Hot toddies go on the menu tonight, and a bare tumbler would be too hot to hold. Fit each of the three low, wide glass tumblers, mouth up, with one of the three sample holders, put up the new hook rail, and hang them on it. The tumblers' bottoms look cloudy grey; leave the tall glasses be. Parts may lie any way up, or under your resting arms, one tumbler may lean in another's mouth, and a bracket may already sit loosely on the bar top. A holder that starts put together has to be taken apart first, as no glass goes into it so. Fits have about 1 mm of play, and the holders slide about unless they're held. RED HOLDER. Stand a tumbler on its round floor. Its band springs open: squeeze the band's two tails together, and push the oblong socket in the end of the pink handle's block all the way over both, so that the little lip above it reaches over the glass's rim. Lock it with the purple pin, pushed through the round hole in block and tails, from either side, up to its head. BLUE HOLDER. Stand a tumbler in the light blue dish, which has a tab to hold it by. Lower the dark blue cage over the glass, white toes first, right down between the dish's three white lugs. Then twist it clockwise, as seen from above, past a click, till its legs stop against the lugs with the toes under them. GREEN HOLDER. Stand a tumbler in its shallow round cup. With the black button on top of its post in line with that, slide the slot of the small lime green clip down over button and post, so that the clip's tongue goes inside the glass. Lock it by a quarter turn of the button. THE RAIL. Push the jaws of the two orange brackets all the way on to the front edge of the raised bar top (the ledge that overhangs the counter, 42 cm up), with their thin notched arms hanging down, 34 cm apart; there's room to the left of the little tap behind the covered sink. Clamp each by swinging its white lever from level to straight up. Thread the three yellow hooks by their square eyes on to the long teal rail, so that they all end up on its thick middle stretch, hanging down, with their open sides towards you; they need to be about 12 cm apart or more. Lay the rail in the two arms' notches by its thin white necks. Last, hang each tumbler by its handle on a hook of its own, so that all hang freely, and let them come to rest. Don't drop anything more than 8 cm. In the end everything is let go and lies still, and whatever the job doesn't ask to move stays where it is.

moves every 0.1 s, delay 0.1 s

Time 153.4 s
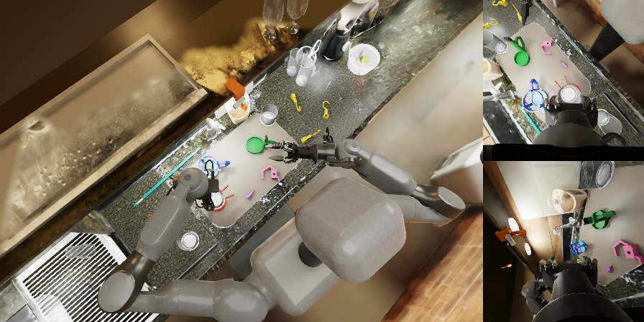C573 R527765340404527511524594474085e674739278 L475788297517599502505501400078e420705219

L503519499e501490504
L500510499
L500508499
L501509500
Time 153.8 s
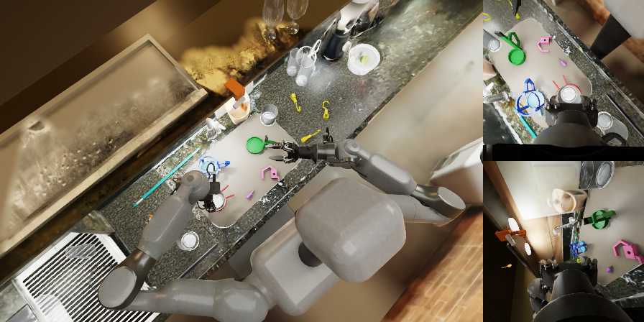C573 R527765340404527511524594474085e674739278 L475793297517599502505501400078e420704220

L501510500e501494503
L502508500e501492503
L500505500
L500505500
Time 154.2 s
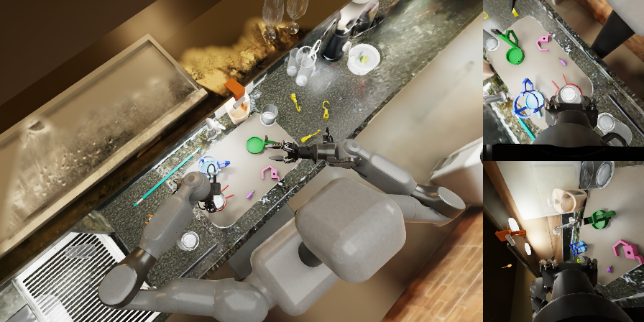C573 R527765340404527511524594474085e674739278 L475797296517599501505501400078e420703221

L501506500
L501506500
L501506500e501494503
L501504501e501493502
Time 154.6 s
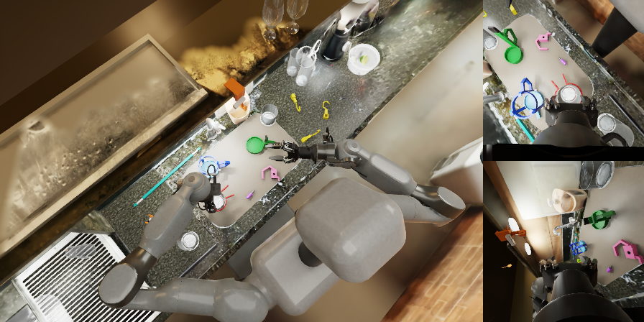C573 R527765340404527511524594474085e674739278 L476799296517598502505501400078e420703221

hold
hold
hold
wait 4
R504501496505495496462 L500500500500500500514
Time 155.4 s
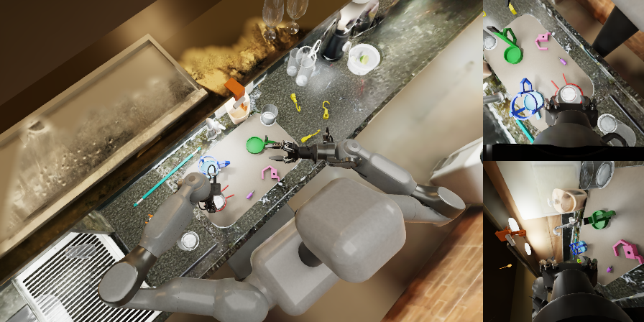C573 R527765340404527511524594474085e674739279 L476799297517599502504501400078e420702222

R508502492510490492462 L500500500500500500513
R510502492513488490473 L500500500500500500511
R510503493513488490491e506475517
R507502495510491493500e506472516 L500494499
